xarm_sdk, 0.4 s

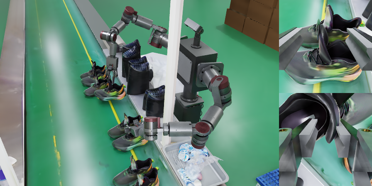R 472 -307 180, 15 12 -98, 77 -63 4, 21. L 492 247 196, -1 -87 -50, -100 -2 6, 59. Camera 874 1405 1267, -29 -77 -56, -94 35 0
right.set_servo_cartesian([472.2, -307.4, 179.9, 177.7, -10.7, 51.1])
right.set_gripper_position(218)
left.set_servo_cartesian([492.2, 246.9, 196.3, 172.6, -60.0, -82.2])
left.set_gripper_position(603)

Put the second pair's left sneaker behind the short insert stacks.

right.set_servo_cartesian([488.5, -180.1, 170.5, 177.7, -10.5, 66.4])
right.set_gripper_position(0)
left.set_servo_cartesian([492.1, 247.0, 196.1, 172.6, -60.0, -82.3])
left.set_gripper_position(613)
